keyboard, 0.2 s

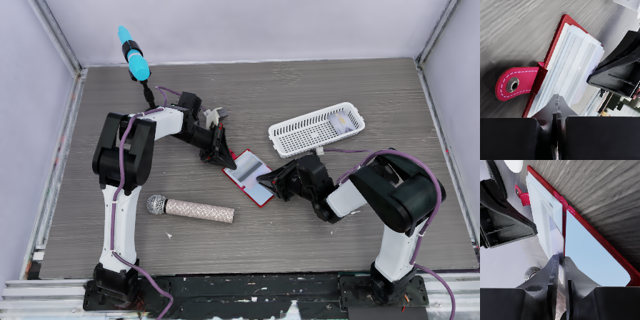R 42 936 465, -58 52 62, 36 85 -38, 4. L -43 938 515, 80 58 -11, 58 -81 -5, 0. Camera 960, -2 87 49, 100 2 0

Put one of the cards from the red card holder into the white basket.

R> x4
